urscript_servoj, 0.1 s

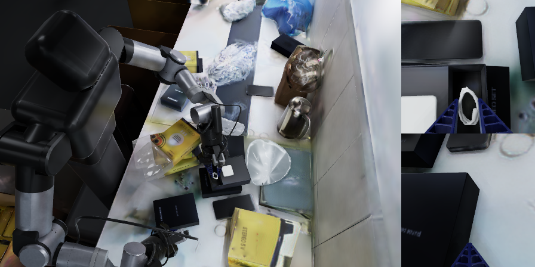R joints -6 -41 7 -88 -84 60 -132, 352 -223 42, 36 65 -67, 59 -72 -37, 0. L joints -50 37 -46 -85 65 56 112, 448 14 105, 23 -55 -80, -92 -40 1, 24. Camera 491 -474 1159, -11 54 -84, 98 21 0
servoj([-0.1002, -0.7117, 0.1151, -1.5333, -1.4684, 1.0472, -2.3104]) # right
rq_move(255) # right
servoj([-0.8682, 0.6397, -0.8019, -1.4774, 1.1347, 0.9798, 1.9563]) # left
rq_move(197) # left

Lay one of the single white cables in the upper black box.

servoj([-0.8620, 0.6358, -0.8061, -1.4646, 1.1313, 0.9713, 1.9642]) # left
rq_move(210) # left
